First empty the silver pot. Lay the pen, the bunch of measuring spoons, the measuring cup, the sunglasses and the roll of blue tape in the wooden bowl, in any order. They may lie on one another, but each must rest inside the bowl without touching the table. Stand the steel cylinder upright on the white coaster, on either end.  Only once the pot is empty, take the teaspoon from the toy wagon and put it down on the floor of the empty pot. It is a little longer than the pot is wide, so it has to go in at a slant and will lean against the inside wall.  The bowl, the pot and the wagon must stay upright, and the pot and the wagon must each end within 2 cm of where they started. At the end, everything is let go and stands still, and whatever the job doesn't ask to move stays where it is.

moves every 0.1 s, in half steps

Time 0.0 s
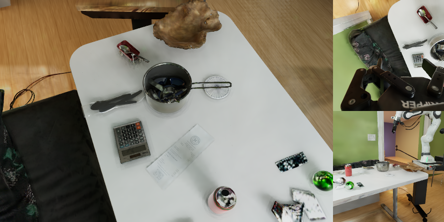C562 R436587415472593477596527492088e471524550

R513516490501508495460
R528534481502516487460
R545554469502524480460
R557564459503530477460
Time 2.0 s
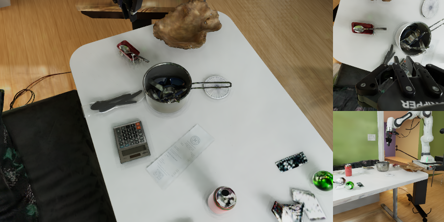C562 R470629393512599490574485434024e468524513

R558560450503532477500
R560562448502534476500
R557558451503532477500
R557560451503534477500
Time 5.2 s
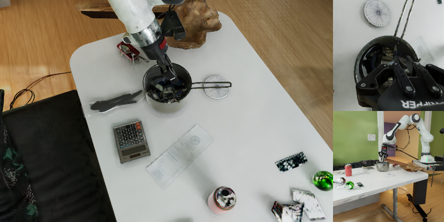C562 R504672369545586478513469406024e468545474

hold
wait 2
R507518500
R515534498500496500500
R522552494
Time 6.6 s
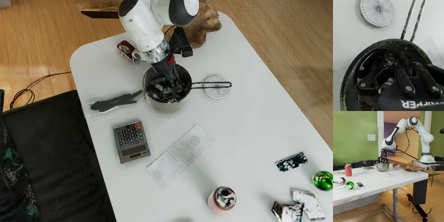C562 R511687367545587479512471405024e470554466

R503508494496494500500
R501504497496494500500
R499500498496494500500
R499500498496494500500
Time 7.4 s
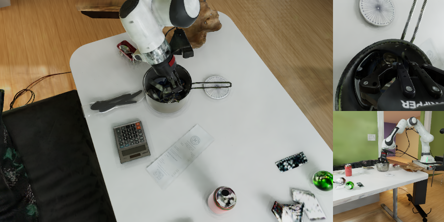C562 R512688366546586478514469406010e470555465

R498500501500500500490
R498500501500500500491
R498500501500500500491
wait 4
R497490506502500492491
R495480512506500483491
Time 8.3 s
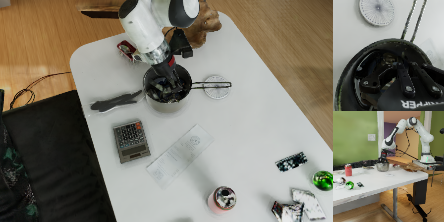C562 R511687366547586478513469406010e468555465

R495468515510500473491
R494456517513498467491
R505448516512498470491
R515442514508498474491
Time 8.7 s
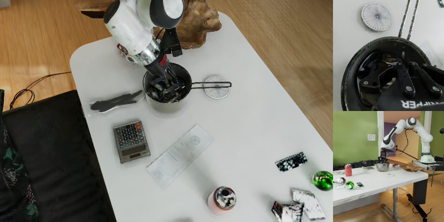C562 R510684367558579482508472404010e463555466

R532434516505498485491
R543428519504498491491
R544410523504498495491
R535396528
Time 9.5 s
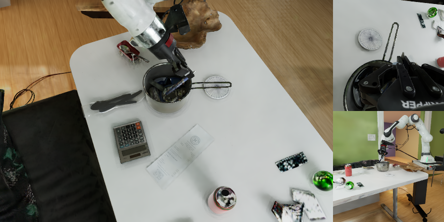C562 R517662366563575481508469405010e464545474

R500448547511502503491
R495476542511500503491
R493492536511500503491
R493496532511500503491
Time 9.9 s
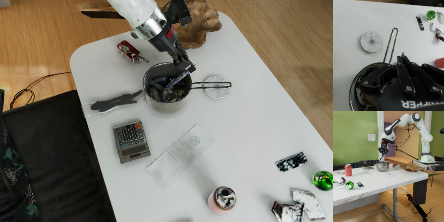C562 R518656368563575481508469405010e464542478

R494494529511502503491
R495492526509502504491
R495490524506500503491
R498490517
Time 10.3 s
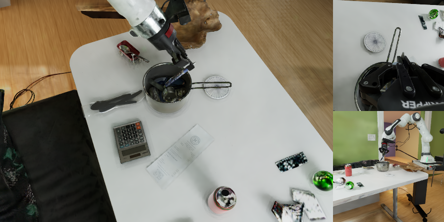C562 R517656371563576483508472404010e465541479

R502492511
R501496506
hold
R501504497
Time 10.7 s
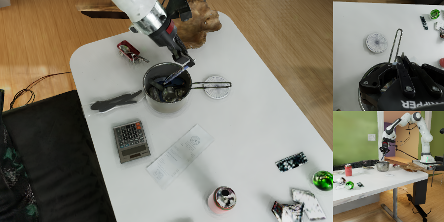C562 R517655372562577484508473404010e465539480

R500504496
R500504496
R501504495
R501504495
R501504495
R501504495
R501504495
R501504495
R501502495
R501502495
R501500495
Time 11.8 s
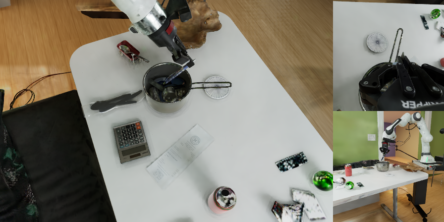C562 R517655372562577484508473404010e465540480

R500500493
R501500495
R501500495
hold
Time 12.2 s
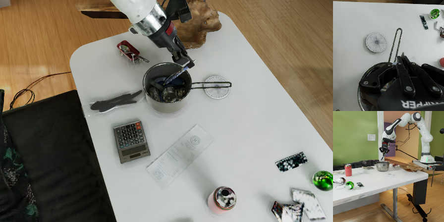C562 R517655372562576484508473404010e465540480

hold
hold
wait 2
R503496528500496507491
R506494554500490512491
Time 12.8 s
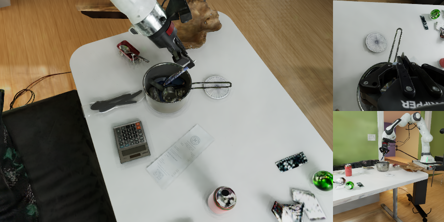C562 R517655372562577484509473404010e465540480

R509490583499486519491
R506484605499484522491
R503478619496486525491
R498478624496486528491
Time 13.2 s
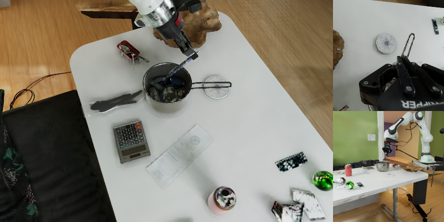C562 R520656383557582490522474406010e468536485

R494480629497486530491
R492484630497486530491
R489486599497494523491
R488496595497494523491
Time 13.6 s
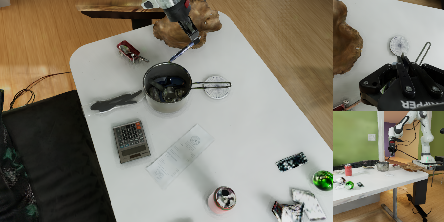C562 R522655397548587494534475409010e472530496

R488504598498494524491
R491512607497492527491
R492508586498496520491
R492512586496494521491
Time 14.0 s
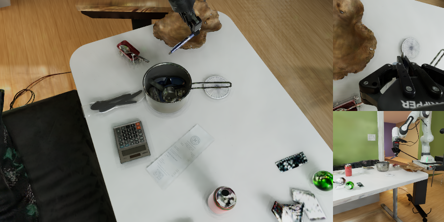C562 R523657409540592497543478412010e474527502

R489518588496494521491
R489526597496492525491
R490518578496496521491
R493520578496494521491
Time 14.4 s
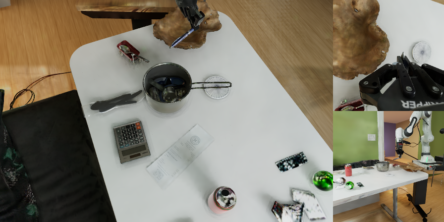C562 R524662420531595499551482416010e476526506

R492522581494494522491
R491528591495492524491
R490520573495496519491
R491520575495494519491
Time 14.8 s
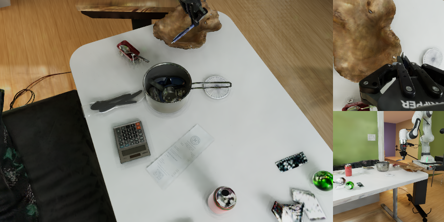C562 R525668430522598500559487420010e477525509

R490522578493492520491
R491528587493490523491
R490518571494496517491
R491520572492494518491
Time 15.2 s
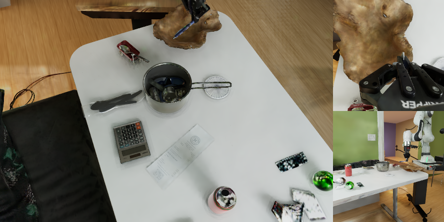C562 R526673441513599501566492425010e479525510

R490520573492494518491
R491528584493490523491
R491518568494494517491
R492530562492496514491
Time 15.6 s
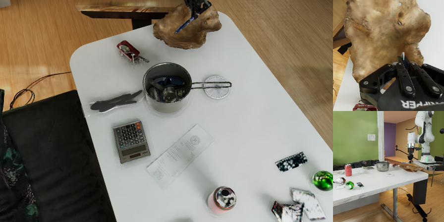C562 R526678451504600500572498431010e480525510

R492542558494498513491
R494550557494498513491
R499564554497502506491
R503566540
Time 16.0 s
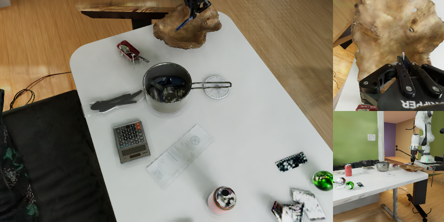C562 R526684458496600496575500434010e481527506

R501564530501506497491
R500556521502508496491
R504546511501508497491
R506536503501508497491
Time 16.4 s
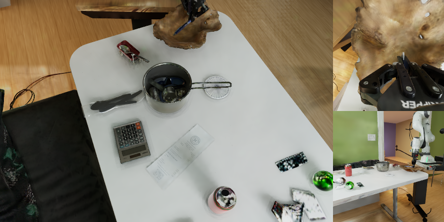C562 R525693462497600497575501434010e482530497

R507530500499508498491
R505524501499506498491
R504516500499506498491
R504514500499506498491
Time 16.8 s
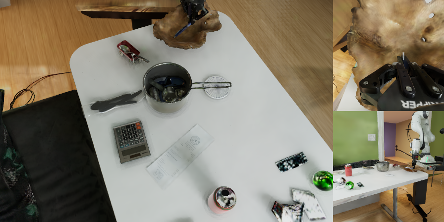C562 R526696462497600498575501434010e484533493

R503514498499506498491
R502518499499506498491
R502516499499506498491
R502510499499506498491
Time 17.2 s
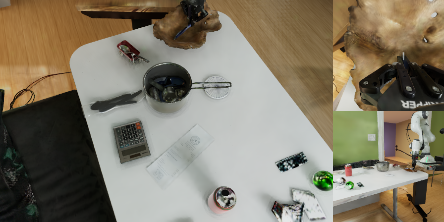C562 R526698462496600498575501434010e485534491

R502506499499506498491
R502502499499506498515
R502500499499506498515
R500500500499506498515
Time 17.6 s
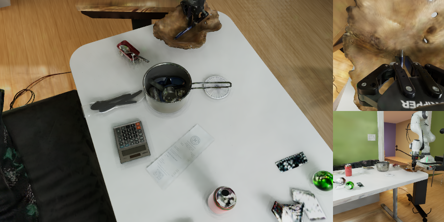C562 R526699462497600497575501433023e485535490

R500500500499506498505
hold
hold
hold
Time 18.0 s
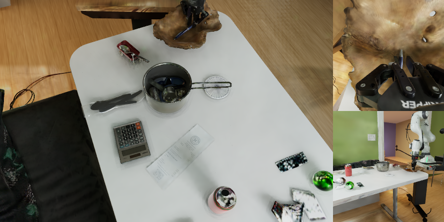C562 R526699462497600497573500432025e486535490

hold
hold
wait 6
R499474503
R499450503
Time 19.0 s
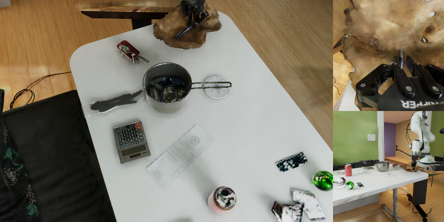C562 R526699462497600497573500431025e486535490

R497416499
R486386492497494502500
R466364469489486504500
R450350450482480506500
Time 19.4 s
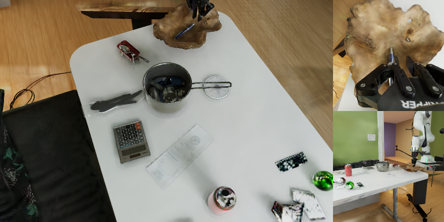C562 R530686459503600498573497431025e481528503

R436362426478474506509
R430376409475472505509
R434416407480474505507
R438450411486478504500
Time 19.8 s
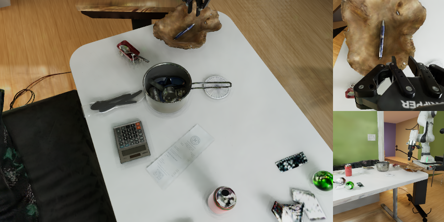C562 R523669445503599485580488441034e479523521

R445478414490480503500
R464492435494484501500
R472496428492482498500
R478502423488480495500
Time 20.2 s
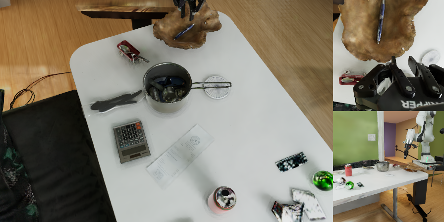C562 R517666434504598479583485446035e477523520

R476502407485478495500
R480506426489482497500
R480508422488482495500
R481506416483480494500
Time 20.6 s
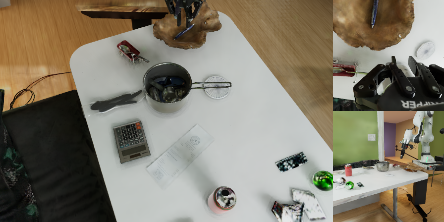C562 R513665424509595472586478454035e475524513

R476504403479478492500
R479506424483484494500
R477508421483484494500
R478506415480480493500
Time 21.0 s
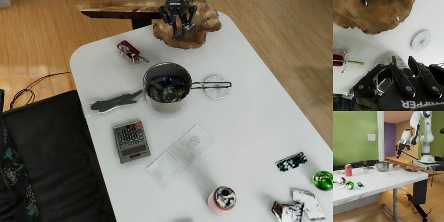C562 R509665413515591462588470463035e472526505

R478504404477478493500
R482508422483482494500
R478510415481482495500
R475508410478480494500
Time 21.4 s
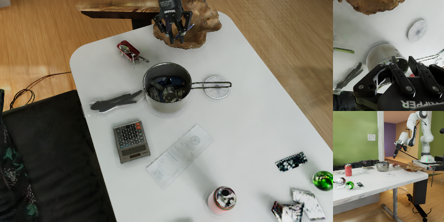C562 R507664402523586454589462473035e469530496

R473506398475478494500
R475508417481484495500
R473514411479484496500
R480518407475480494500
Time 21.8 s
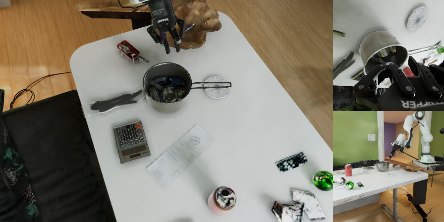C562 R503664391529580447588456484035e465535487

R480518403473478493500
R482520422479484496500
R485532430486490499500
R493536441491492501500e467550448
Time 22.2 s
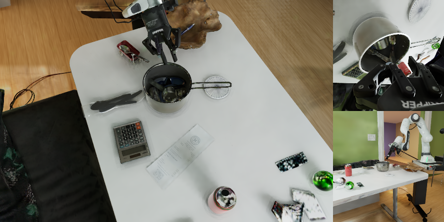C562 R501667382535574443588452493035e460542478

R501534446494494501500e469546455
R499528447494496501500
R496526454495498503500
R496520458
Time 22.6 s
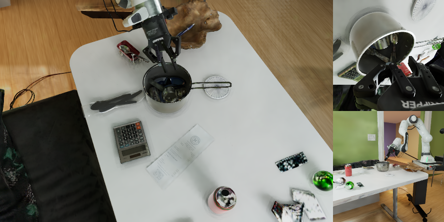C562 R501671378537573442588452495035e458546473

R498518464
R498518469e481526479
R500520472e482526481
R501522474
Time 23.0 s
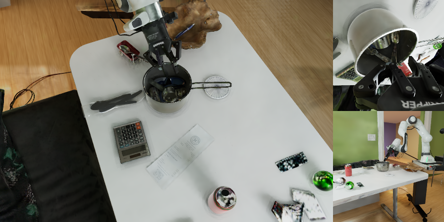C562 R502673375537572441588452496035e457549471

R498518476
R495514480
R492508482
R491506484
